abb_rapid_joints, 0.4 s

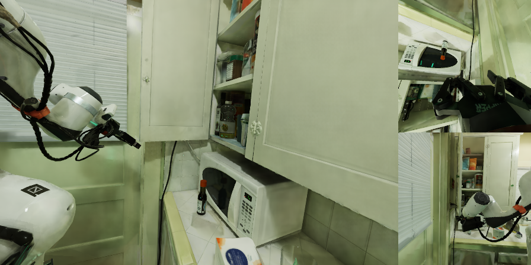R joints 33 -32 19 -152 -57 141 93, 375 312 329, 79 -4 -61, 3 100 -3, 74. Camera 53 -404 503, 71 69 -13, 70 -71 7
MoveAbsJ [33.5,-31.6,18.8,-151.6,-57.5,141.1,93.1], vmax, fine, tool0;
g_MoveTo 74.1;

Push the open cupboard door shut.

MoveAbsJ [36.1,-36.5,18.5,-150.3,-54.4,140.7,88.8], vmax, fine, tool0;
g_MoveTo 73.7;
